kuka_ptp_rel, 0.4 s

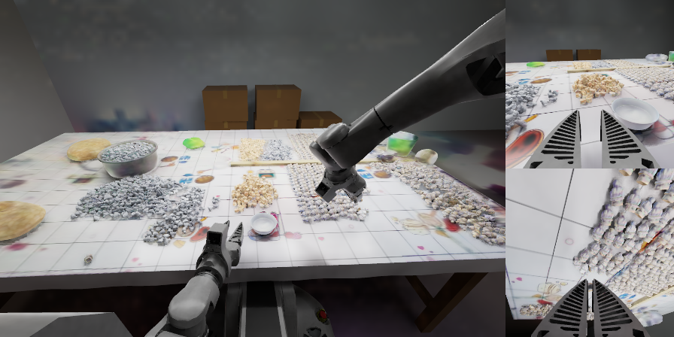R joints 32 -26 -146 -107 10 -54 54, 334 -344 94, 34 -53 -78, 90 43 9, 7. L joints 118 2 15 -125 6 18 3, 260 87 42, 95 -17 -28, -17 -98 0, 36. Base. Camera -240 27 561, 86 -1 -51, -1 -100 0

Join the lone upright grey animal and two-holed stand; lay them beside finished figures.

R: PTP_REL {A1 -0.37, A2 0.89, A3 -7.79, A4 -2.33, A5 -5.15, A6 -2.11, A7 -3.81}
R: GRIP(1.0)
L: GRIP(37.2)
